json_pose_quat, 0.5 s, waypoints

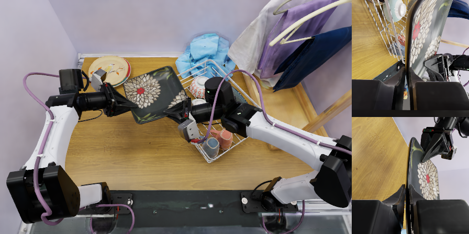R 243 66 251, -5 96 -28, 43 27 86, 7. L 286 186 242, 41 -81 -42, 16 -39 91, 7. Camera -111 42 853, 49 -1 -87, -1 -100 0
{"right": {"position": [0.243, 0.066, 0.251], "rotation": [0.151, -0.163, -0.783, -0.581], "gripper": 0.007}, "left": {"position": [0.286, 0.186, 0.242], "rotation": [0.522, 0.823, 0.183, 0.133], "gripper": 0.007}}

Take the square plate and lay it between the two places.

{"right": {"rotation": [0.151, -0.160, -0.781, -0.584], "gripper": 0.026}, "left": {"position": [0.285, 0.185, 0.244], "rotation": [0.526, 0.821, 0.179, 0.133], "gripper": 0.000}}
